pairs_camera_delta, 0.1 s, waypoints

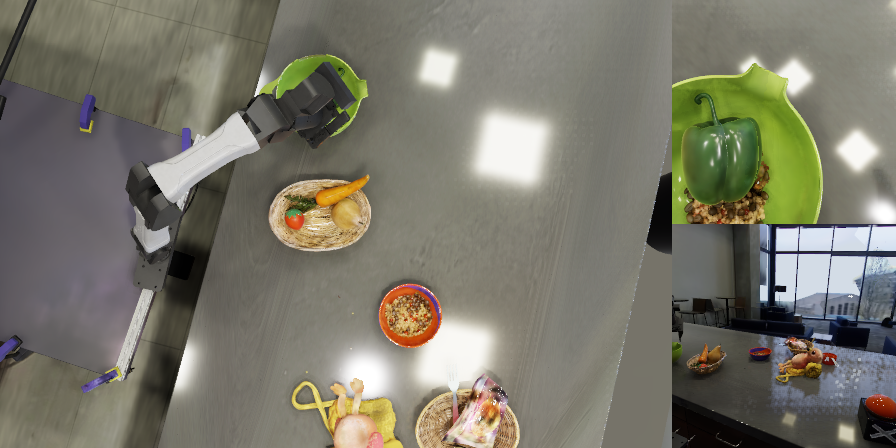R -40 -214 1323, 45 -23 86, 57 82 -8, 60. Camera 1439, 0 -10 -100

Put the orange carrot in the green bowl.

position x=+0 y=+63 z=-24 rotation rx=+2.0 ry=+4.1 rz=+5.2 grip=-7
